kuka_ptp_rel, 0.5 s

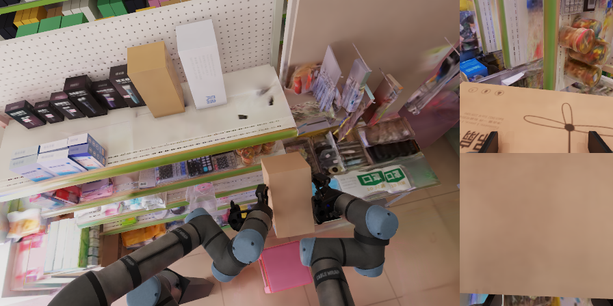R joints -66 -95 -118 -21 113 -99, 551 -84 -62, 33 58 -75, 64 45 63, 88. L joints -114 -86 -130 -15 109 -135, 460 44 -64, 68 5 -73, 64 44 62, 88. Camera 190 -21 868, 37 26 -89, 43 -90 -9

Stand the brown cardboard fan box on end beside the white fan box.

R: PTP_REL {A1 0.10, A2 0.11, A3 4.06, A4 -4.00, A5 0.46, A6 -0.63}
L: PTP_REL {A1 1.09, A2 1.48, A3 3.09, A4 -4.40, A5 0.00, A6 0.85}
